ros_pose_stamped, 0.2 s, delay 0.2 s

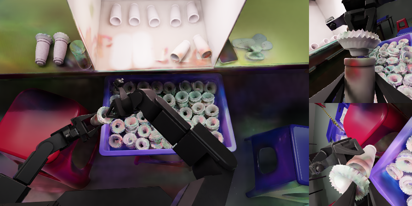R 425 -47 -24, -8 76 -65, 39 -57 -72, 17. L 424 3 -63, 44 -89 12, -79 -45 -41, 46. Camera 107 -176 750, 42 -5 -91, -5 -100 3
right_pose: {position: {x: 0.4252, y: -0.0471, z: -0.0243}, orientation: {x: -0.885, y: -0.198, z: -0.047, w: 0.418}}
right_gripper: {position: 0.0174}
left_pose: {position: {x: 0.4244, y: 0.0026, z: -0.0627}, orientation: {x: 0.476, y: -0.462, z: 0.705, w: 0.249}}
left_gripper: {position: 0.0463}

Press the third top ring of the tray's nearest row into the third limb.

right_pose: {position: {x: 0.4276, y: -0.0421, z: -0.0333}, orientation: {x: -0.883, y: -0.218, z: -0.051, w: 0.413}}
right_gripper: {position: 0.0000}
left_pose: {position: {x: 0.4246, y: 0.0029, z: -0.0640}, orientation: {x: 0.475, y: -0.465, z: 0.705, w: 0.247}}
left_gripper: {position: 0.0006}
